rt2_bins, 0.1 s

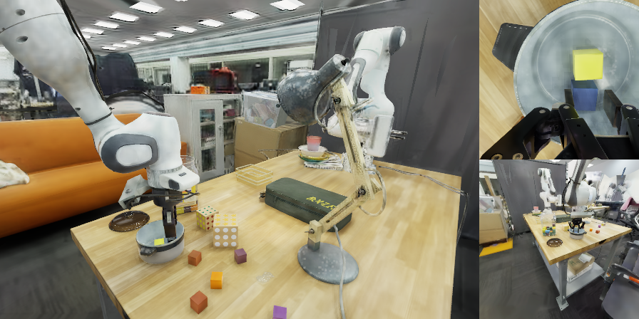R 549 -39 33, 1 0 -100, 71 71 0, 36. Camera 143 -477 440, 84 46 -29, 49 -87 1

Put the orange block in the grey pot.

0 128 128 128 128 127 128 151
